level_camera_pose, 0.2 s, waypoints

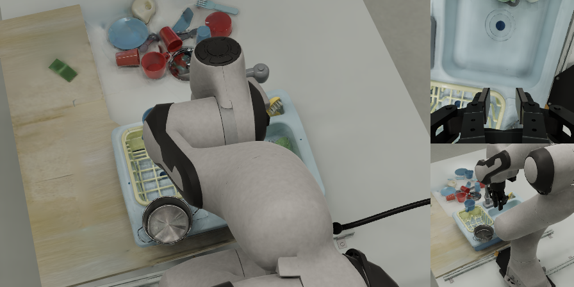R 4 1098 546, 0 100 -5, 45 -5 -89, 28. Camera 1294, 0 88 47, 100 0 0
R501774387500600495545495411028

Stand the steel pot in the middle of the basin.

R489776380498600491547493412028
